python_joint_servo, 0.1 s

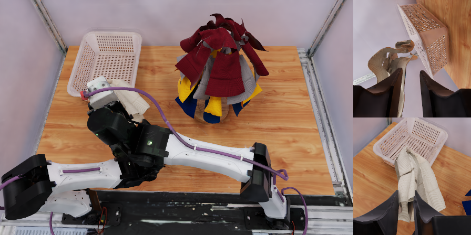R joints 79 117 121 -20 51 4, 236 206 339, 88 44 -19, 47 -87 14, 19. L joints -65 73 31 6 -58 75, 261 132 161, 95 -3 -32, -30 30 -90, 25. Camera -161 -6 962, 50 3 -87, 3 -100 -2
right.servo_j([1.374, 2.050, 2.116, -0.349, 0.885, 0.069])
right.gripper.move(0.019)
left.servo_j([-1.135, 1.279, 0.543, 0.102, -1.009, 1.315])
left.gripper.move(0.025)

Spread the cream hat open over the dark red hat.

right.gripper.move(0.000)
left.servo_j([-1.104, 1.280, 0.573, -0.021, -0.968, 1.197])
left.gripper.move(0.026)
